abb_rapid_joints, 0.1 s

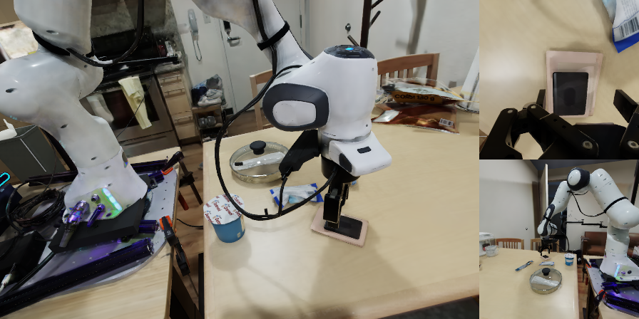R joints -14 34 -9 -120 12 154 11, 531 -224 42, 1 0 -100, 66 75 1, 88. Camera 316 -581 475, 5 84 -54, 97 -17 -17
MoveAbsJ [-13.6,34.3,-8.5,-119.8,11.8,153.9,11.2], vmax, fine, tool0;
g_MoveTo 88.1;

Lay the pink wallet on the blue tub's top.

MoveAbsJ [-15.0,37.7,-7.4,-119.0,12.1,156.4,10.1], vmax, fine, tool0;
